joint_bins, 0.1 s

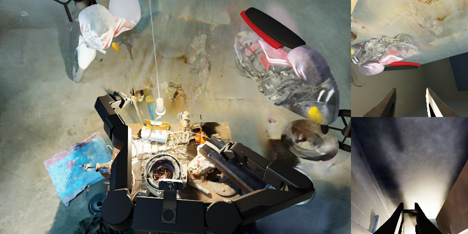R joints -92 68 113 -110 98 -5 -49, 393 -282 295, 24 28 -93, -74 67 1, 13. L joints 83 -12 75 29 73 77 4, 707 344 384, 67 -42 -61, 62 77 16, 35. Camera -107 -27 1446, 54 3 -84, 7 -100 1

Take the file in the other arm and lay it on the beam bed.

128 128 128 128 128 129 127 87 128 129 129 130 128 129 129 90
